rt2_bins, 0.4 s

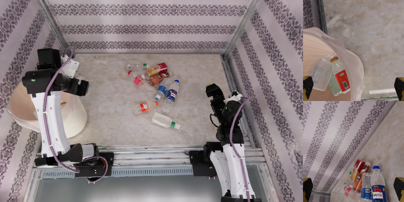R 258 -297 263, 98 6 -18, -12 -50 -85, 93. L 243 340 356, 54 11 -83, -19 -95 -24, 92. Camera -181 25 950, 49 -3 -87, -3 -100 2

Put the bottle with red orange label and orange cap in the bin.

0 128 128 128 128 128 128 0 135 86 109 125 138 96 1
